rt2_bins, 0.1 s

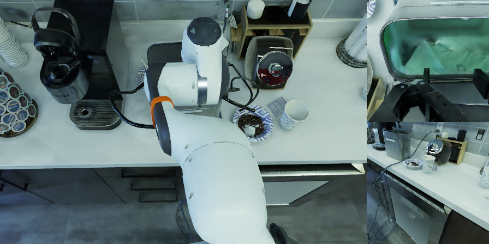R 674 69 255, 34 3 -94, -9 100 0, 62. Camera 142 81 992, 45 2 -89, 4 -100 0

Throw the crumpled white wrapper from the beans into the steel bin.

0 126 117 128 128 130 125 77
